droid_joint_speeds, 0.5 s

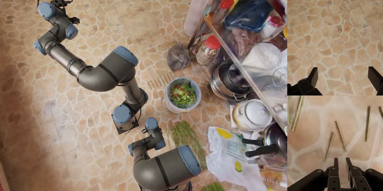R joints -2 -112 -140 -18 90 168, 147 126 86, 0 0 -100, -99 -15 0, 16. L joints 26 -100 -90 -58 69 40, -77 930 490, 17 47 -87, 94 -33 0, 87. Camera 43 9 1406, 12 28 -95, 91 -41 0

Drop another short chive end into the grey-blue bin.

[0.30, -0.29, -0.39, 0.69, 0.00, 0.33, 0.82, 0.00, 0.00, 0.00, 0.00, 0.00, 0.00, 0.00]
